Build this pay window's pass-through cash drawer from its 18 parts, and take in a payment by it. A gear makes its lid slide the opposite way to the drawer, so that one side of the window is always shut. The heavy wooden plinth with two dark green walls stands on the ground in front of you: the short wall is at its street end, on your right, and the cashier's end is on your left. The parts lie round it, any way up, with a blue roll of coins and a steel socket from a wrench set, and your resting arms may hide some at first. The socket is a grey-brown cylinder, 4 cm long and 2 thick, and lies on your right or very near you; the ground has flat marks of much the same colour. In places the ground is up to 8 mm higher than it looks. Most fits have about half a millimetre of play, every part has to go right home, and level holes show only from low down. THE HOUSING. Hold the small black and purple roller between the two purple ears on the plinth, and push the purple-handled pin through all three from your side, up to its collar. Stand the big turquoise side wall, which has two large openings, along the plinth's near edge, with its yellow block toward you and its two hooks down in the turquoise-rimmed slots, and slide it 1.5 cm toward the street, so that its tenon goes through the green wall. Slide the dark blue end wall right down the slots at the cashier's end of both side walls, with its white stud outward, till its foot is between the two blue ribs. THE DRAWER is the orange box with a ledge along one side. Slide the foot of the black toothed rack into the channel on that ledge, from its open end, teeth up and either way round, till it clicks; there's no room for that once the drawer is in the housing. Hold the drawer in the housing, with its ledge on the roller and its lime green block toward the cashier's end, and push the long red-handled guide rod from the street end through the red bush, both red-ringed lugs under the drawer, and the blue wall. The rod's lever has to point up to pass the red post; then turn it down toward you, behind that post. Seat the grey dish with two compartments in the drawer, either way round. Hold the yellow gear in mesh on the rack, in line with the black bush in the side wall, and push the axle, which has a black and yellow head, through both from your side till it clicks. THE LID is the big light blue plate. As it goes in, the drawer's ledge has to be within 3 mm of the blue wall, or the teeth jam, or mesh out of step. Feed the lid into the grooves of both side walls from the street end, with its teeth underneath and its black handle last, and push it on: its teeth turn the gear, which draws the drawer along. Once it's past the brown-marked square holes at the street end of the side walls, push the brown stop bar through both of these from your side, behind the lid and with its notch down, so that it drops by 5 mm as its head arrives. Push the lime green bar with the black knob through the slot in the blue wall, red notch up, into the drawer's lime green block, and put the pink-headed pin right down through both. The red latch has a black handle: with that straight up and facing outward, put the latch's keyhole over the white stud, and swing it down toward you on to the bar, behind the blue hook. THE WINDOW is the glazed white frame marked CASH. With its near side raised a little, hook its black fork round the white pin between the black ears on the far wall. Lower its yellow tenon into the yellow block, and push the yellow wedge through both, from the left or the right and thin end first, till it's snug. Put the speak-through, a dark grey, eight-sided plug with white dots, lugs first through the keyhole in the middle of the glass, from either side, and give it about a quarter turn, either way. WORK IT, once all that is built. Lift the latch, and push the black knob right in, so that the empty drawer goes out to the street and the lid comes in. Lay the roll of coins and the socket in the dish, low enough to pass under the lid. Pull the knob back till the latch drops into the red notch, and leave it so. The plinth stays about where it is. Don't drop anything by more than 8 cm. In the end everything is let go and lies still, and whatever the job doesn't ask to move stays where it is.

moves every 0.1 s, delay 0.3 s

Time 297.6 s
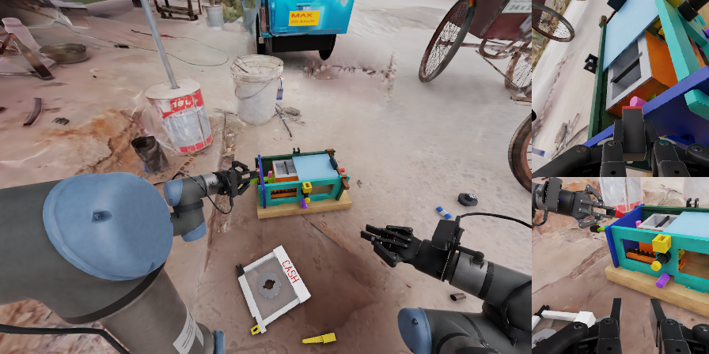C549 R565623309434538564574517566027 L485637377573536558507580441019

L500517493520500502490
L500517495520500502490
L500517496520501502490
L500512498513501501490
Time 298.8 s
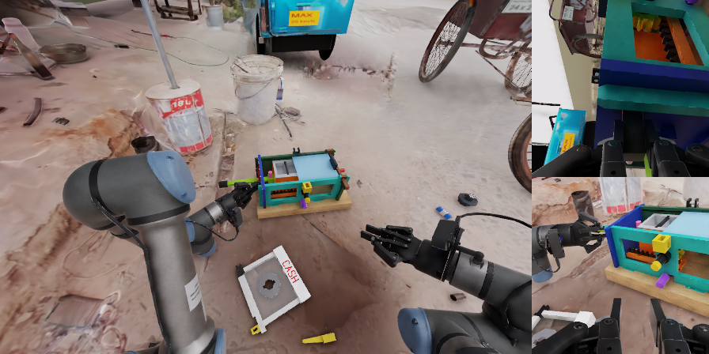C549 R565623309434538564574517566027 L485648372573509568502599484019

L500499500500500500506
hold
hold
hold
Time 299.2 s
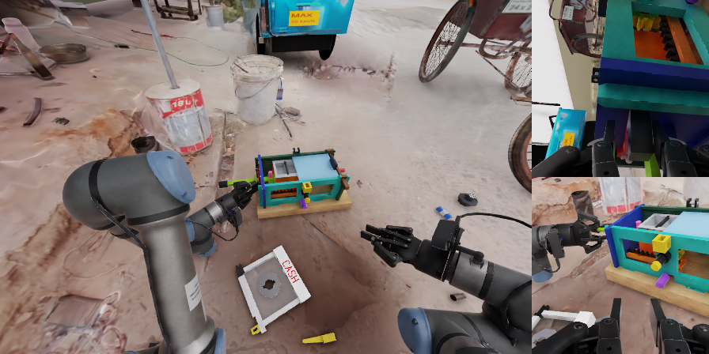C549 R565623309434538564574517566027 L485648373572509568502599484033

hold
L484498484
L467496469
L480480462499500499526
L507464467498500498526
L533452470498501497526
L540451470497501496513
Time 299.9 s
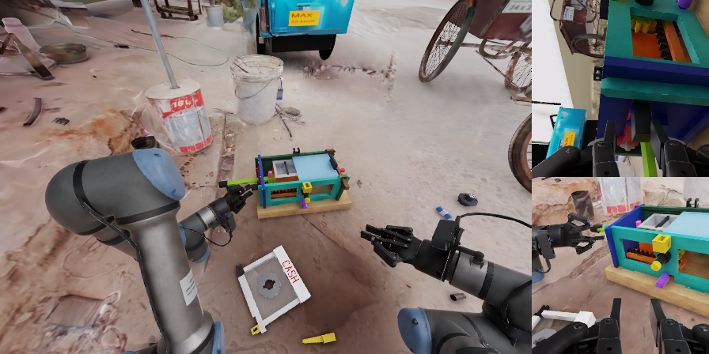C549 R565623309434538564574517566027 L478647366573509568503599484032

L546460476493500497500
L547470483489499499500
L547503498483499506500
L547528509478500512500
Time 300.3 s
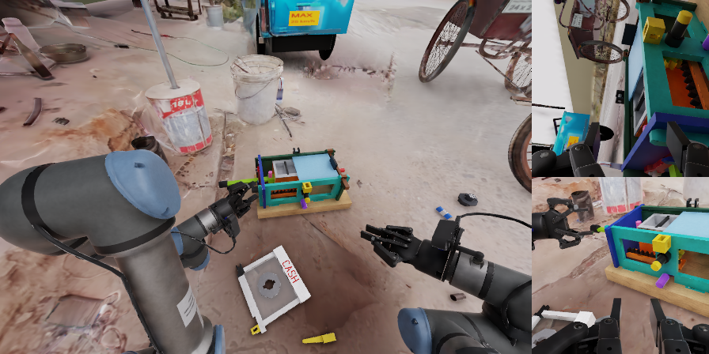C549 R565623309434538564574517566027 L489630355573509567506598480058

L546550504475503520500
L546551491476505523500
L541551470478508527500
L536548460480509528500
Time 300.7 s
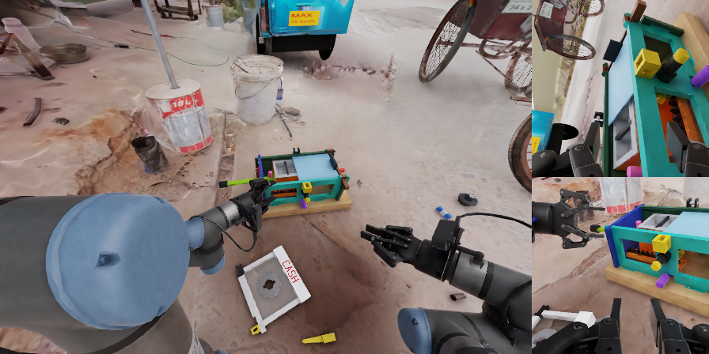C549 R565623309434538564574517566027 L506633354571531563498591458058

L525542446482512530500
L518537440484514530500
L506527432486517531500
L499522430487518531500
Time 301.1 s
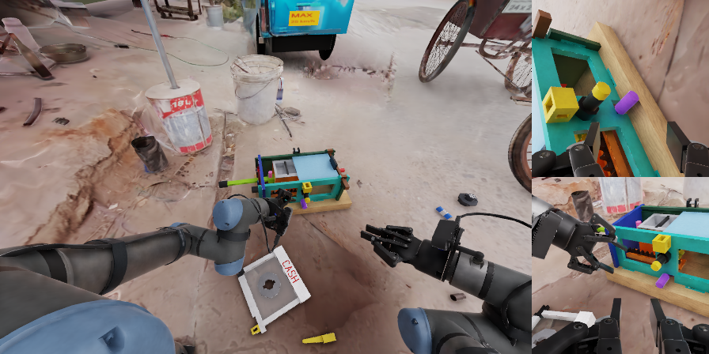C549 R565623309434538564574517566027 L520652344559569542465569437058

L488512429489519530500
L483507429490520529500
L480499440492518524500
L481496452494515520500
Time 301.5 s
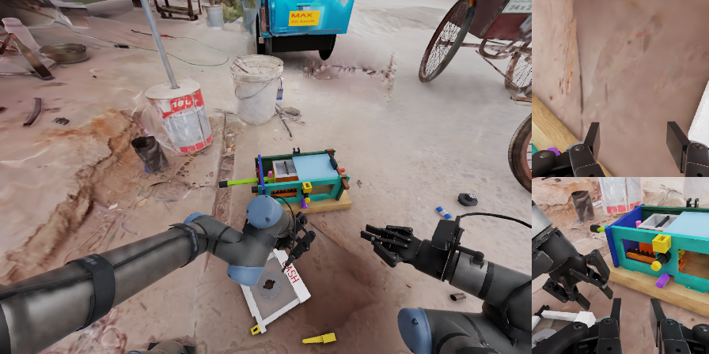C549 R565623309434538564574517566027 L523662319532593517430535438058

L488496475497508511500
L496499490499503505500
L500501500
hold
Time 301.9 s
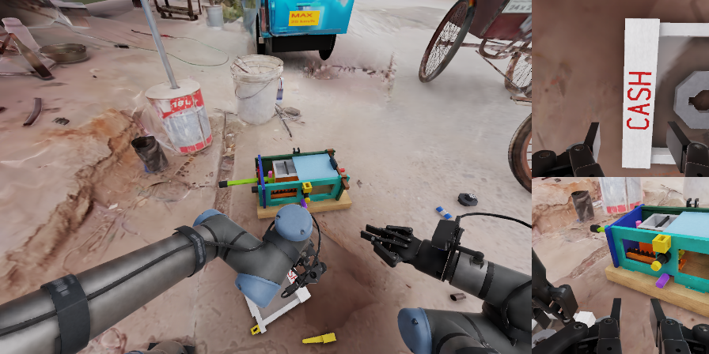C549 R565623309434538564574517566027 L516662298505600503412506453058

hold
hold
L500509500
L500519500499500499500
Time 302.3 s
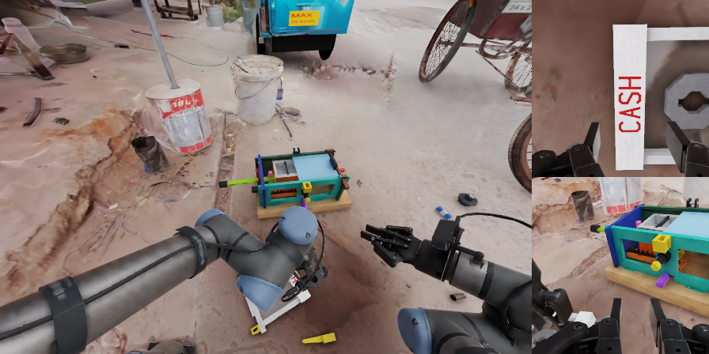C549 R565623309434538564574517566027 L515662297503600503411504454058

L501526500
L500526500
L501526500
L500527500
L501524500
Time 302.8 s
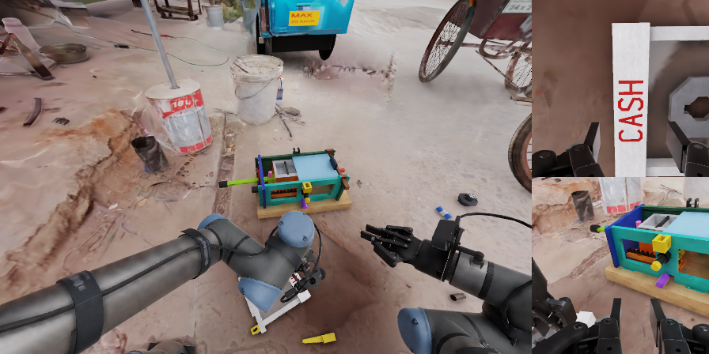C549 R565623309434538564574517566027 L516668297504600502411505454058

L500521500
L501514500
L500511500
L500506500
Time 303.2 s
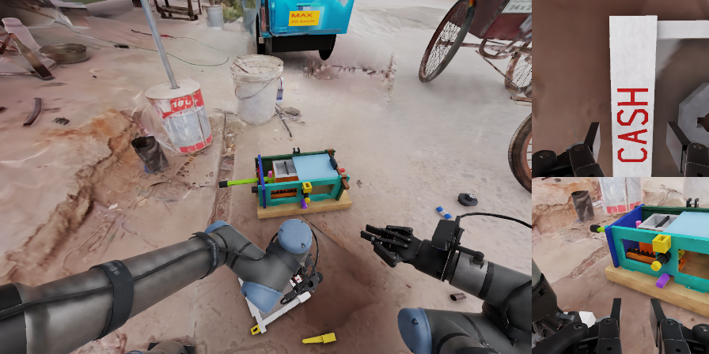C549 R565623309434538564574517566027 L516677297504600502411505454058

L500505499
L500502500500500500460
L500501499500500500460
L500500499500500500460
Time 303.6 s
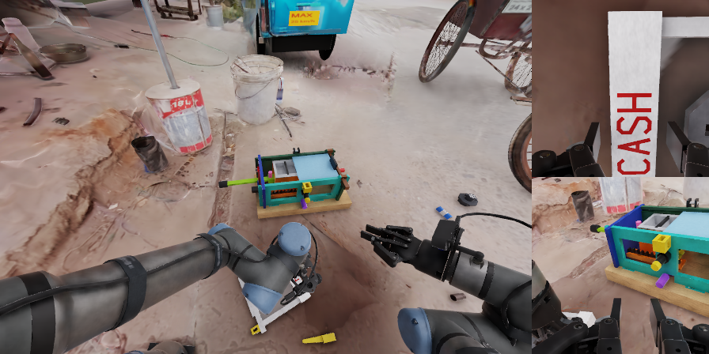C549 R565623309434538564574517566027 L516681298504600502411505454058

L500500499500500500460
L500500500500500500461
L500500500500500500461
R493489517496499502525 L500484500500500500461
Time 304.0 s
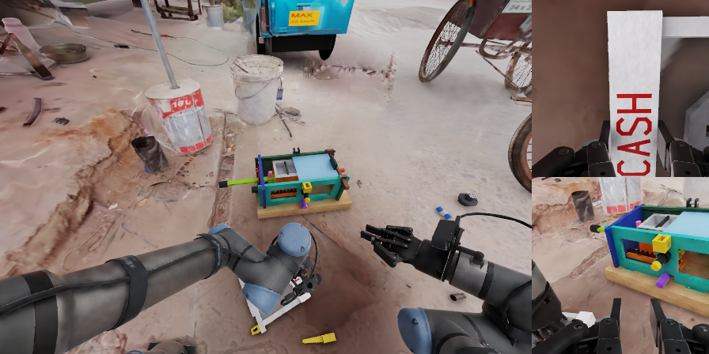C549 R565623309434538564574517566027 L516681297504600502411505454039

R485478533492498504525 L500467500
R475465547487497507524 L505452512501500497490
R471462548485497507512 L508450522501500494490
R467457547484497507500 L510452535502499490490
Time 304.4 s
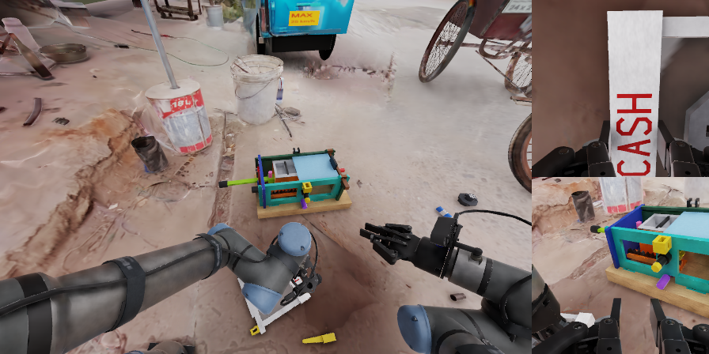C549 R564621312433539563573520566033 L516678297504600502411504454039

R465456544484497506500 L510454539503499489490
R462453538484497506500 L509456542504499488490
R460451535484497506500 L507455542505499489490
R457449528484497505500 L504454541505499489490
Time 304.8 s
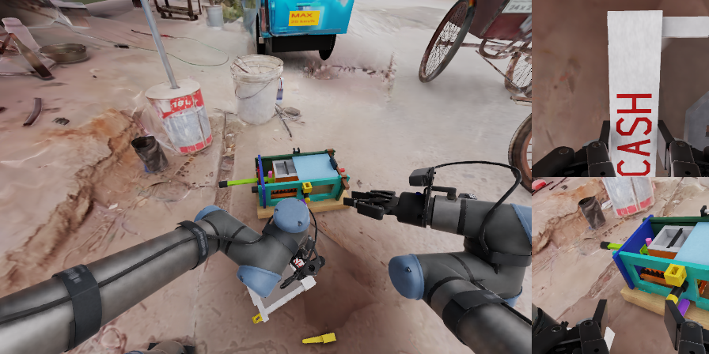C549 R553606330427544552568538563051 L519661305512599503412512453039

R456448524484497504500 L502452541505500490490
R455447517483497503500 L500451539506500490490
R455446513483498503500 L498450538506500490490
R462454507486498502500 L495450536507500490490
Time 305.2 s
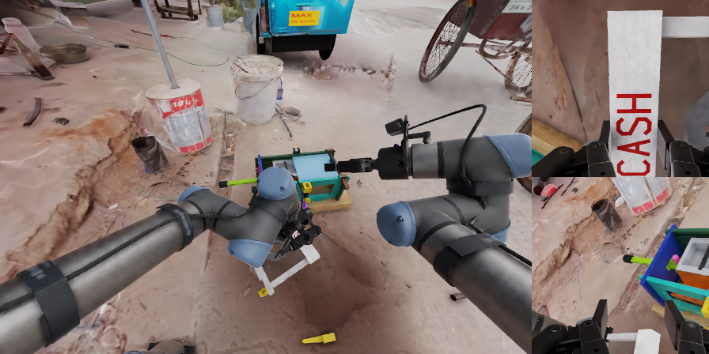C549 R537588342422549539562555556051 L521645320526596509416527454039

R469462503489499502500 L493449536507500491490
R484480501494499501500 L492448534508500491490
R493491500497500500500 L491447533508500491490
L488447530509501492490
